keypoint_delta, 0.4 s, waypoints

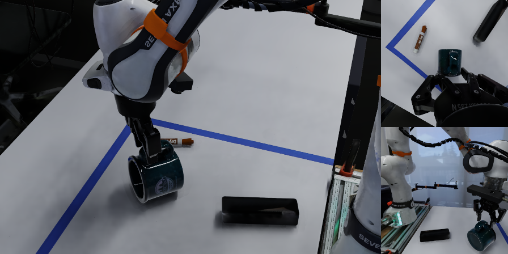R -92 707 780, 9 100 1, 46 -3 -89, 59. Camera 828, 0 64 77, 100 0 0

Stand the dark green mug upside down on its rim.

R557516521405481456398486463
